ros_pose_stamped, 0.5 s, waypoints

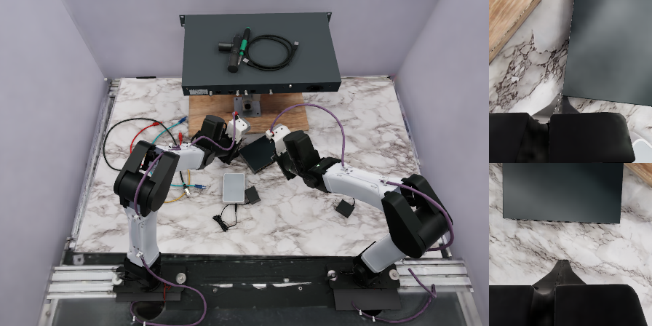R 330 -95 79, 64 33 -70, 58 -80 15, 0. L 413 56 19, 49 -61 -63, -74 -66 6, 0. Camera -156 40 965, 49 -1 -87, -2 -100 0
right_pose: {position: {x: 0.3305, y: -0.0952, z: 0.0790}, orientation: {x: -0.868, y: -0.308, z: -0.385, w: 0.052}}
right_gripper: {position: 0.0000}
left_pose: {position: {x: 0.4131, y: 0.0563, z: 0.0192}, orientation: {x: 0.830, y: -0.356, z: 0.380, w: 0.202}}
left_gripper: {position: 0.0000}

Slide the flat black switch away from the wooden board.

right_pose: {position: {x: 0.3314, y: -0.0610, z: 0.0369}, orientation: {x: -0.856, y: -0.302, z: -0.398, w: 0.136}}
left_pose: {position: {x: 0.4479, y: 0.0403, z: 0.0330}, orientation: {x: 0.789, y: -0.365, z: 0.447, w: 0.210}}
